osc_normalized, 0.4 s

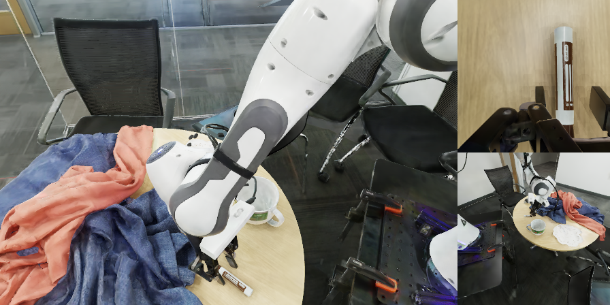R 468 194 27, -46 11 -88, 21 98 1, 45. Camera 349 462 723, 29 -65 -71, -91 -42 1

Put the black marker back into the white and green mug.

[-0.011, 0.003, -0.049, 0.000, 0.000, 0.000, -0.03]
